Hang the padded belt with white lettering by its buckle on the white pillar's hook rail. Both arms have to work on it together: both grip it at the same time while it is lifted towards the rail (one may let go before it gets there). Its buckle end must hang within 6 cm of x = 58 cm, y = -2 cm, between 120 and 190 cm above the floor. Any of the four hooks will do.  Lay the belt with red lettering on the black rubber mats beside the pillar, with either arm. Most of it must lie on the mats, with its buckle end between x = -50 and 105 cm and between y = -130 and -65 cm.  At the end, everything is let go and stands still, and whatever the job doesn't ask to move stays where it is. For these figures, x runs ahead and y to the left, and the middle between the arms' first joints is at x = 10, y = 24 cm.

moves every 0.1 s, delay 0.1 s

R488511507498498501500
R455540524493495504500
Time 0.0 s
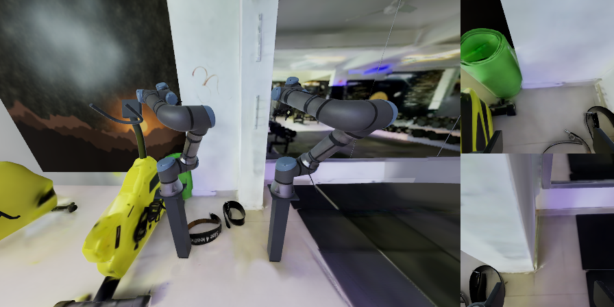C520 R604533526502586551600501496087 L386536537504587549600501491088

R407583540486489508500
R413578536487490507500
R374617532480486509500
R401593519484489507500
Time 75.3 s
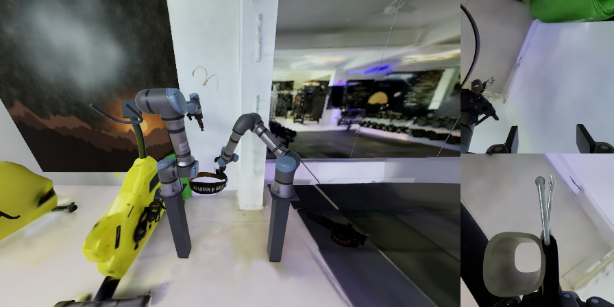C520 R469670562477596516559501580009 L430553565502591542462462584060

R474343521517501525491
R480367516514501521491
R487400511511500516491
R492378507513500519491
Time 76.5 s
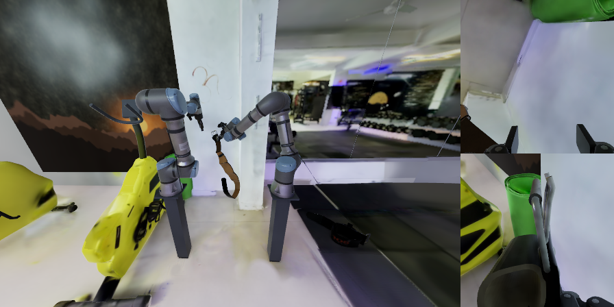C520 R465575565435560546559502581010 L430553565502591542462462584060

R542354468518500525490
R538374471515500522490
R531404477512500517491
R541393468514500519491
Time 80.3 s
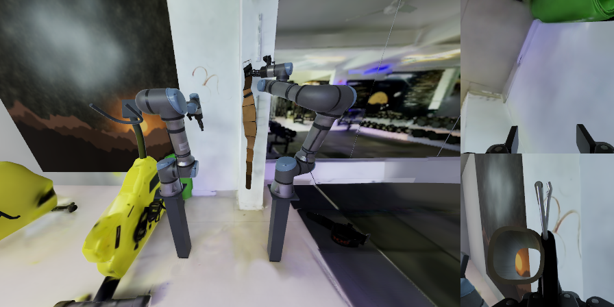C520 R540437544419498558558507581009 L430553565502591542462462584060

R559444498492501501491
R544459496494501501491
R529474496496500501491
R517485497
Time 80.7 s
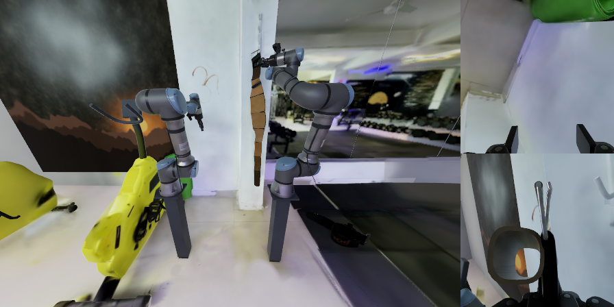C520 R553425544419501559559513580009 L430553565502591542462462584060

R509492498
R504496499
R502498500
hold
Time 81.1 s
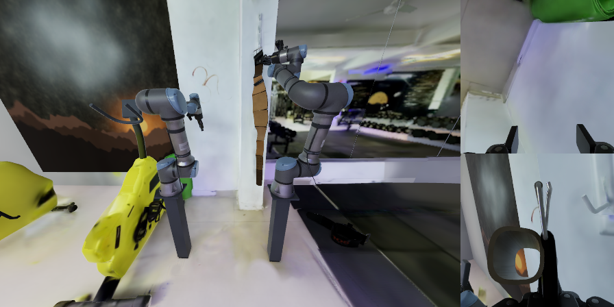C520 R555423543419502559558514580009 L430553565502591542462462584060

hold
hold
hold
hold
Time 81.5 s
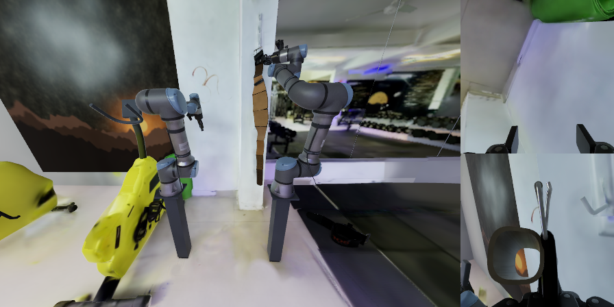C520 R556422543419502559558514580009 L430553565502591542462462584060

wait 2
R501500506503501502491
R503499512505501505491
R503499514506501506491
R504499518507502508491
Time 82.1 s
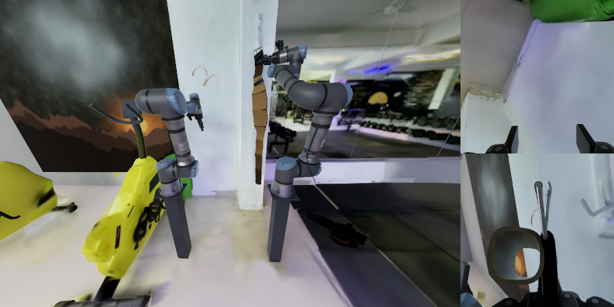C520 R556422544419499559558513580009 L430553565502591542462462584060

R505499520508502509491
R505499518507502508491
R505499519506501506491
R504500518504501505491
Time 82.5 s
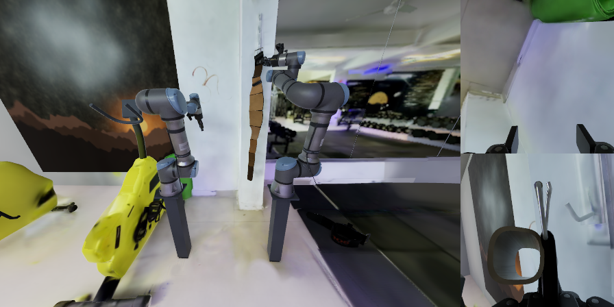C520 R557422549421489560559512580009 L430553565502591542462462584060

R503500515503500503491
R503500514
R503499513
R502499510
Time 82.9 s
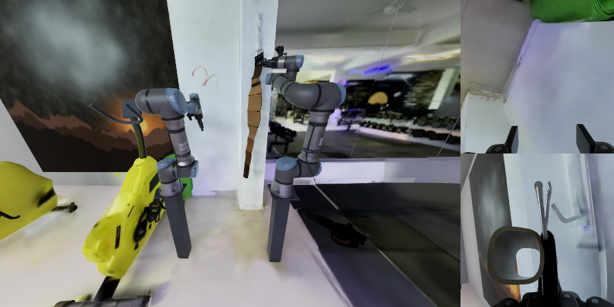C520 R557422553421486560558512580009 L430553565502591542462462584060

R502499510
R502499510
R502499509
R502500510
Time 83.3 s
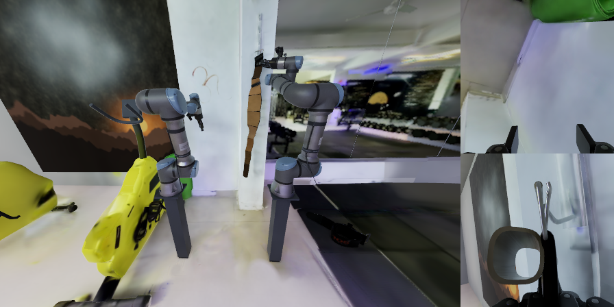C520 R558422556421485559558512580009 L430553565502591542462462584060

R502500509
R501500509
R501500507
R501501506
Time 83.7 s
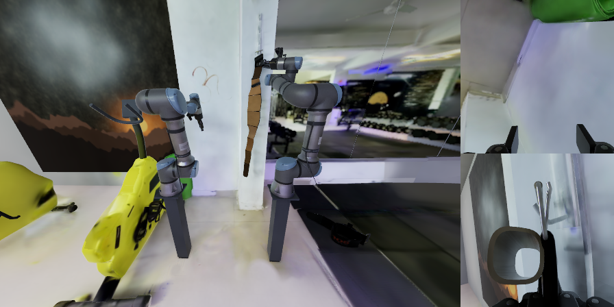C520 R558422558421485559558512580009 L430553565502591542462462584060

R501503504
R501504503
R501504503
R501505503
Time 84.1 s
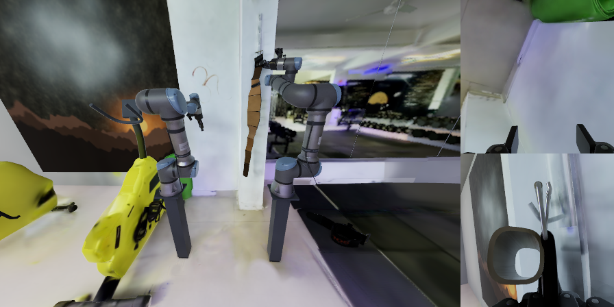C520 R558423559421485559558511580009 L430553565502591542462462584060

R501505502
R501505501
R501505501
R501505501
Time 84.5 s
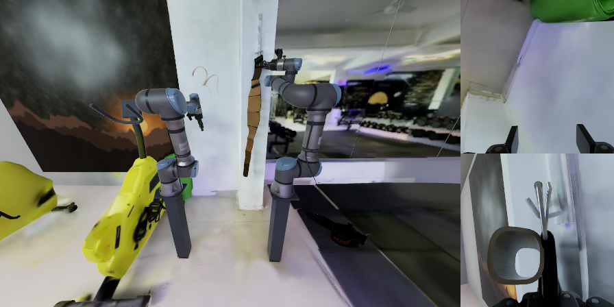C520 R558424559421485559558512580009 L430553565502591542462462584060

R501504500
R501504500
R501504499
R501504499
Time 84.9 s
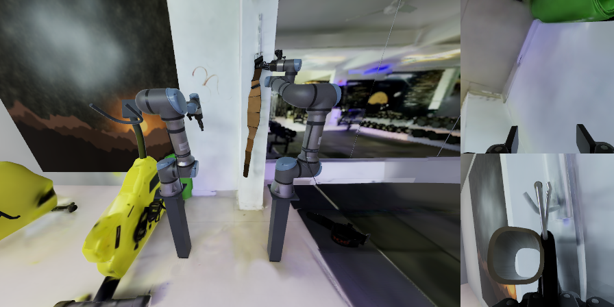C520 R558425560421485559558512580009 L430553565502591542462462584060

R501504499
R501504499
R501503499
R501502499
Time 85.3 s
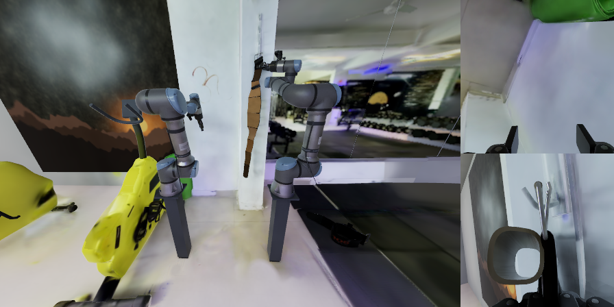C520 R558426560421485559558512580009 L430553565502591542462462584060

R501501498
R501500498
hold
hold
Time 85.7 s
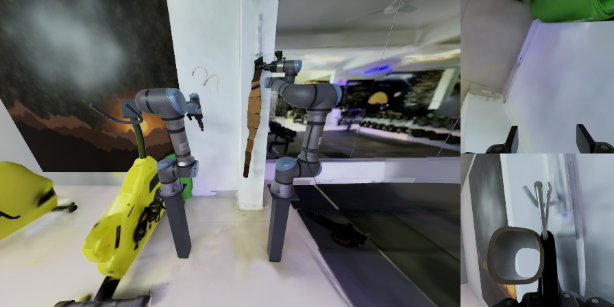C520 R558426559421485559558512580009 L430553565502591542462462584060

hold
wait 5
R500500501500500500531
R500500501500501500531
R500500501500500500531
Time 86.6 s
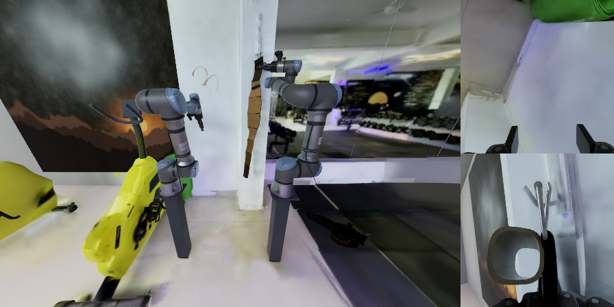C520 R558426559421485559558512580009 L430553565502591542462462584060

R500500501500500500531
R500500500500500500526
R500500500500500500509
hold
